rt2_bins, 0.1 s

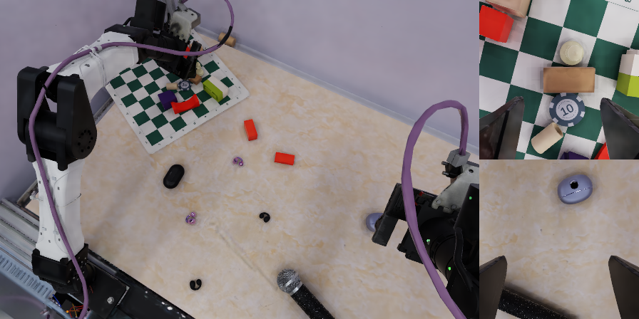R 372 -212 221, 59 11 -80, 17 -99 -1, 87. L 581 413 62, 65 -10 -75, -14 -99 1, 64. Camera 142 -5 753, 35 19 -92, 49 -87 1

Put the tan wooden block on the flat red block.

0 128 128 128 128 128 128 0 129 128 126 128 128 128 69
